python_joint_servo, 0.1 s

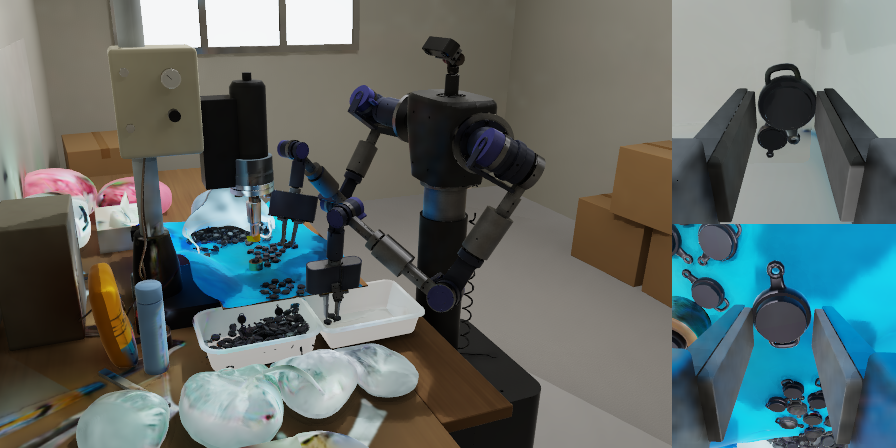R joints 125 -95 -89 -103 5 122 145, 442 -156 173, 23 20 -95, -82 57 -8, 25. L joints 60 92 -60 -96 -22 114 -144, 407 179 76, 0 -14 -99, 100 0 1, 26. Camera 935 1678 930, -32 -88 -34, -94 34 0
right.servo_j([2.187, -1.659, -1.559, -1.801, 0.087, 2.128, 2.534])
right.gripper.move(0.025)
left.servo_j([1.044, 1.606, -1.051, -1.674, -0.382, 1.997, -2.514])
left.gripper.move(0.026)

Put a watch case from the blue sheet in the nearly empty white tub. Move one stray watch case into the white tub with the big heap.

right.servo_j([2.188, -1.657, -1.565, -1.849, 0.083, 2.153, 2.536])
right.gripper.move(0.014)
left.servo_j([1.036, 1.607, -1.062, -1.700, -0.389, 2.023, -2.523])
left.gripper.move(0.013)
